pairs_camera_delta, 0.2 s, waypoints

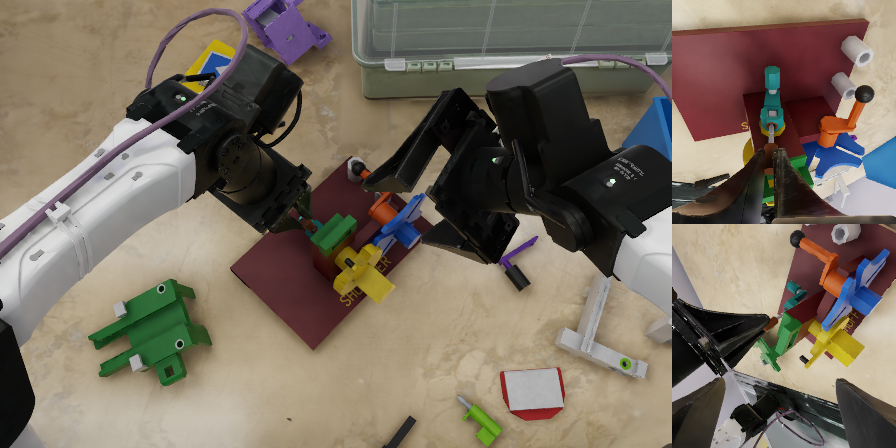R 70 -20 709, -53 -9 84, 67 56 48, 89. L -44 -10 791, 18 19 97, 62 -78 3, 11. Camera 849, -1 -37 -93

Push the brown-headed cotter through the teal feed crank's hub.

R: position x=+0 y=+0 z=+0 grip=+1 | L: position x=+1 y=+0 z=+2 rotation rx=-0.1 ry=-0.1 rz=+0.0 grip=-11
